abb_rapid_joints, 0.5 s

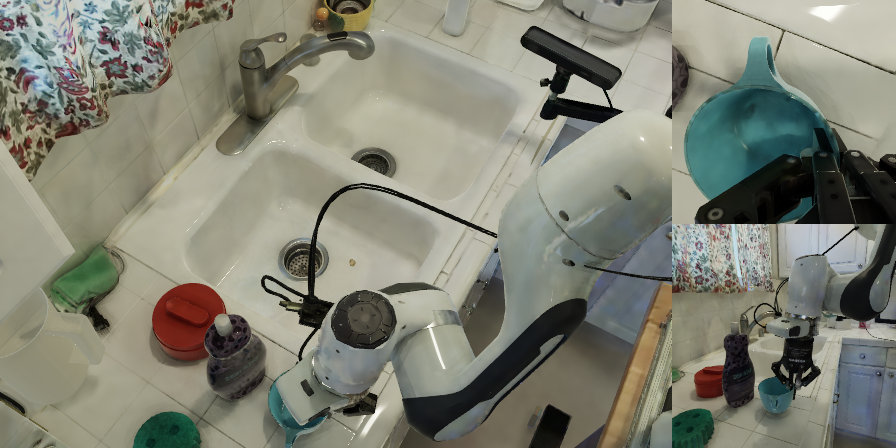R joints -6 26 27 -129 -29 158 -63, 520 232 45, 12 5 -99, -94 -30 -12, 5. Camera 362 481 1007, 28 -48 -83, -87 -50 0
MoveAbsJ [-5.8,26.2,27.4,-128.5,-29.4,157.5,-63.3], vmax, fine, tool0;
g_MoveTo 4.9;

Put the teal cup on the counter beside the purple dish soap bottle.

MoveAbsJ [-4.5,26.2,25.9,-128.2,-31.0,157.7,-62.0], vmax, fine, tool0;
g_MoveTo 0.0;
